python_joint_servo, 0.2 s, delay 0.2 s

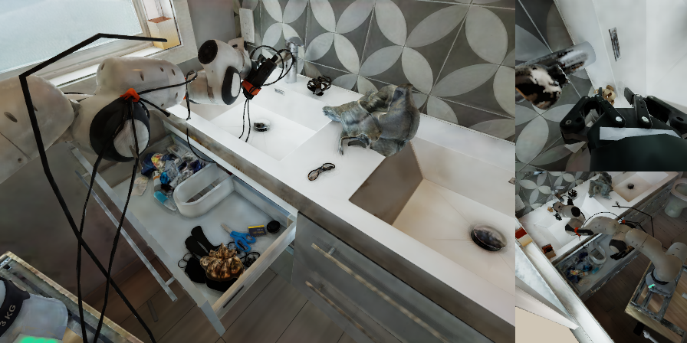R joints -3 83 -1 -33 -8 173 -54, 973 -53 13, 83 -8 -54, -44 48 -75, 51. Camera 101 -487 447, 62 35 -70, 44 -89 -5
arm.servo_j([-0.050, 1.449, -0.024, -0.581, -0.134, 3.015, -0.935])
arm.gripper.move(0.051)

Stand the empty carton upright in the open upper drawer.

arm.servo_j([-0.049, 1.433, -0.026, -0.594, -0.134, 3.014, -0.933])
arm.gripper.move(0.050)
